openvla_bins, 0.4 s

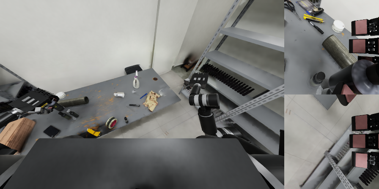R 477 -71 749, -16 -22 96, 98 -10 14, 40, tips -23 93 160, -33 131 159, -39 153 137, -35 171 109. L -769 88 678, 58 23 78, 48 68 -55, 41, tips -25 -97 159, -24 -155 168, -38 -156 129, -36 -176 103. Base. Camera 867, 1 -61 -79

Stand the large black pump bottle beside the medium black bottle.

128 128 128 128 128 128 84 128 128 128 128 128 128 128 128 128 128 128 128 57 151 122 128 115 111 82 128 128 128 128 128 128 128 128 128 128 128 128 128 128 128
